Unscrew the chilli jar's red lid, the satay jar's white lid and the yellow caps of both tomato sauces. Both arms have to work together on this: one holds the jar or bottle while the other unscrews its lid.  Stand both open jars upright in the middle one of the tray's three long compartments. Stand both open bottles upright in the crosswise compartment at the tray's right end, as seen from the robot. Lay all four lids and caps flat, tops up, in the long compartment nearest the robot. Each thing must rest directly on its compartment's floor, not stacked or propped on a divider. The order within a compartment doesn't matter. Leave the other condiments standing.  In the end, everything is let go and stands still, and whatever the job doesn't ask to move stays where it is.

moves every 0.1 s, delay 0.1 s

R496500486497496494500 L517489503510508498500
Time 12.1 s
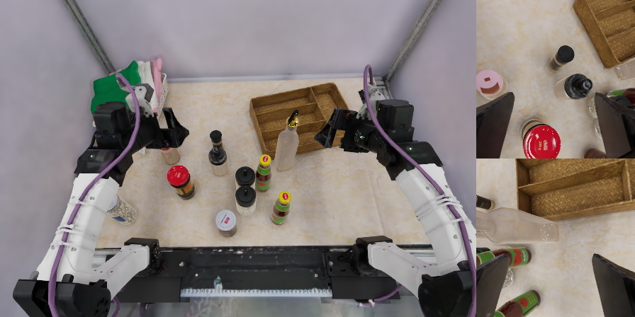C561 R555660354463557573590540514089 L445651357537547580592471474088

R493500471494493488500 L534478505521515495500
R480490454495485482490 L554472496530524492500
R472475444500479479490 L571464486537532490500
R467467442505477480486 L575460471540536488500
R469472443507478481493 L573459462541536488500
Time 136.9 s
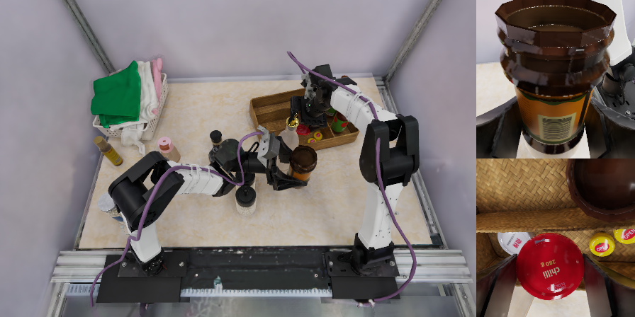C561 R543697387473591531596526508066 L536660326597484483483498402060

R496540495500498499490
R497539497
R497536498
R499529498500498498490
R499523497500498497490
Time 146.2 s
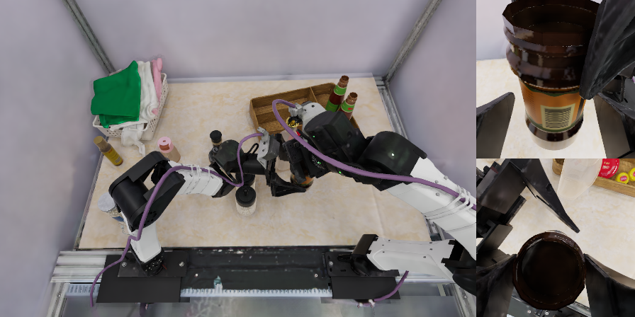C561 R531648329470575559588498547067 L535662325597485483482496402088

R497493503502500502490 L464508499496504503500
R498494502 L454496500498505500500
R510492510502499502490 L458476503504502494500
R521490518503498503490 L468457505511500489500
R533496528501492501490 L483459503511499489500
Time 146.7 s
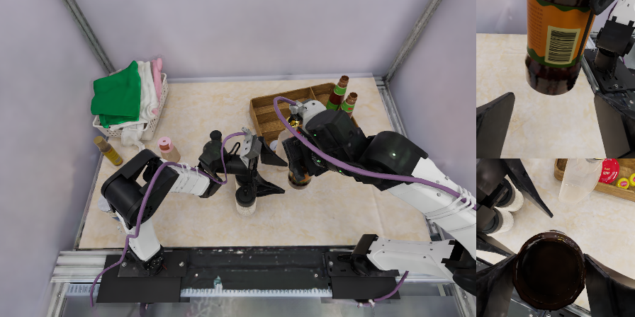C561 R531647330468573561589500546067 L522668328598489484483489402088

R539502532499484497490 L493471500508499493500
R535506537500475497490 L497485497504500496500
R528507542501469498490 L498491498
R523504559504470501490 L498491498
R520500573508474504490 L499491498
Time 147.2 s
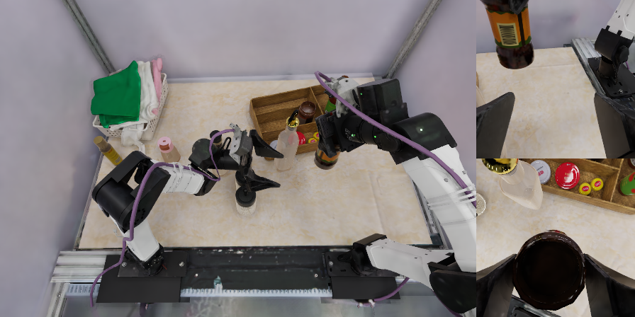C561 R554648348468575559587497550067 L519662329597484483483498402088

R502502583509478506490 L499492498
R486506586509482506490 L499492498
R461513577505482506490 L499492499
R443518567501483507490 L499493499
R434518557498482506490 L499495499
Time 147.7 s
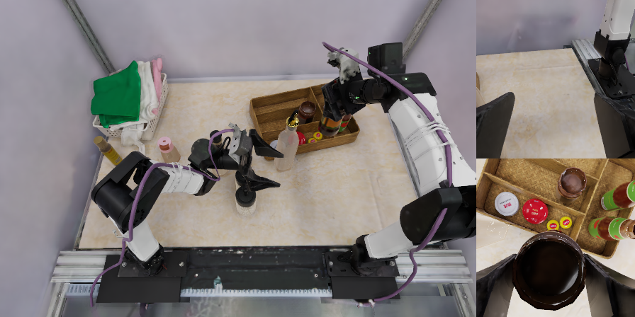C561 R555654381462572558581495559067 L519660329597483483483499402088

R432517550495481506490
R441511548497483506490
R449508545498485506490
R462519527495488505490
R471530512492490503490
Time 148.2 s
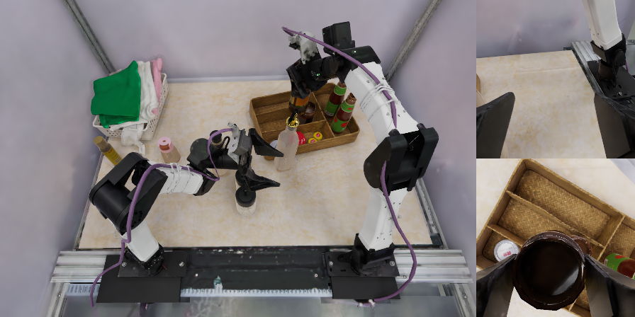C561 R536659406454570554573495568067 L519659329597483483483500402088

R479528495491491503490
R484519489492491503490
R487507488495492504490
R488500488497492504490
R487499489497492505490
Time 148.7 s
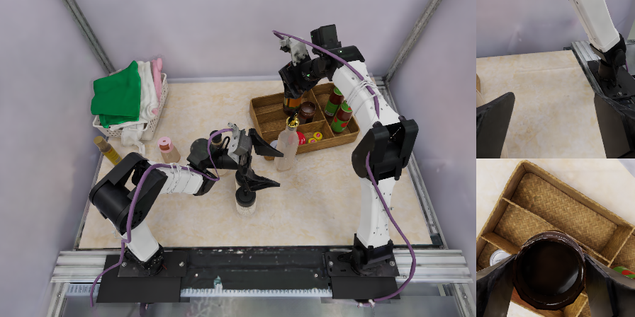C561 R534666407454574550572498569067 L519660329597483483483499402088

R487499489497492505490
R488499489497493505490
R489499490497494504490
R492499492498495503490
R494499494498497502490
